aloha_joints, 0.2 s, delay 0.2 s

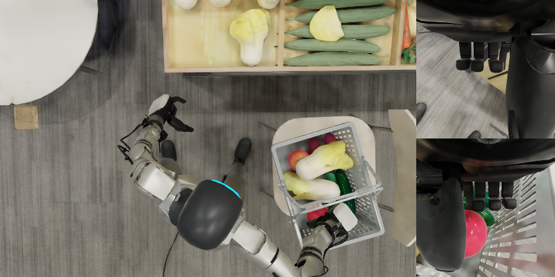R joints 15 -82 28 1 2 23 -2, 117 -391 291, -11 34 -93, 83 -48 -27, 70, tips -60 64 185, -65 149 191, -53 90 120, -71 98 115, -89 105 108. L joints -5 22 -19 63 -4 -17 5, 154 192 154, 36 -70 -61, -59 -68 43, 107, tips -27 -42 191, -29 -165 198, -30 -90 129, -51 -94 125, -70 -101 123. Camera 232 105 1731, -7 -2 -100, 54 -84 -2
[-0.089, 0.380, -0.328, 1.099, -0.074, -0.302, 0.095, 1.00, -0.027, -0.042, 0.191, -0.029, -0.165, 0.198, -0.030, -0.090, 0.129, -0.051, -0.094, 0.125, -0.070, -0.101, 0.123, 0.264, -1.435, 0.491, 0.011, 0.037, 0.406, -0.028, 0.67, -0.060, 0.064, 0.185, -0.065, 0.149, 0.191, -0.053, 0.090, 0.120, -0.071, 0.098, 0.115, -0.089, 0.105, 0.108]

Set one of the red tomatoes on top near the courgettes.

[-0.089, 0.380, -0.328, 1.099, -0.074, -0.302, 0.095, 1.00, -0.027, -0.042, 0.191, -0.029, -0.165, 0.198, -0.030, -0.090, 0.129, -0.051, -0.094, 0.125, -0.070, -0.101, 0.123, 0.296, -1.540, 0.482, -0.117, -0.049, 0.537, -0.112, 0.23, -0.060, 0.064, 0.185, -0.065, 0.149, 0.191, -0.053, 0.090, 0.120, -0.071, 0.098, 0.115, -0.089, 0.105, 0.108]
